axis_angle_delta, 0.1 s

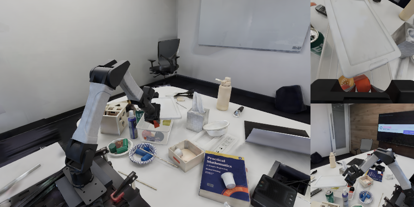R 491 129 118, 65 15 -74, 43 -88 20, 36. Camera -105 -469 663, 63 63 -44, 69 -72 -4

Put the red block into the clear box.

position: -0.2 0.8 -4.3; rotation: 0.60 0.46 0.66 3.0; gripper: 2.5
